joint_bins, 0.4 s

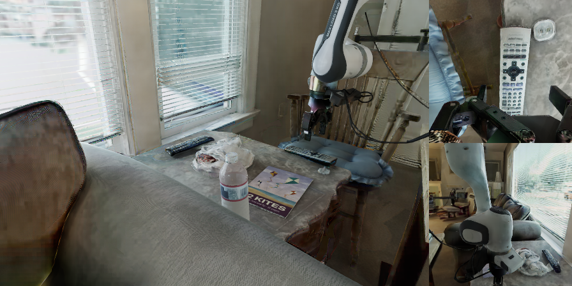R joints -16 37 -3 -137 9 174 -11, 434 -163 83, 0 0 -100, 28 96 0, 88. Camera 222 796 459, 51 -76 -40, -83 -56 0

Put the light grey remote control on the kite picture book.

124 157 132 144 127 141 128 255
